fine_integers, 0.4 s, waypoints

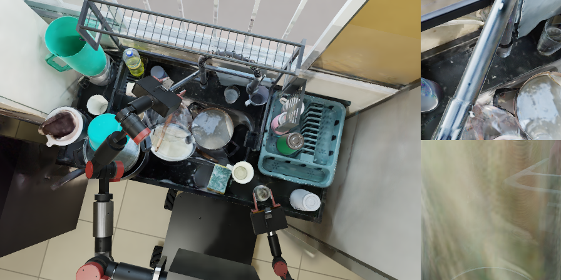R 347 -143 64, 90 43 2, 43 -90 1, 64. L 653 288 330, 59 -27 -76, -42 -91 0, 70. Camera 365 88 1422, 12 3 -99, 22 -97 0
34746,-14301,6364,-19466,-4538,-19988,6365,65292,28790,32983,27488,-6105,10095,7000

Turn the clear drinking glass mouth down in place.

34835,-14421,6202,-19529,-4482,-19901,2304,65432,28898,32563,27532,-6221,10001,7000
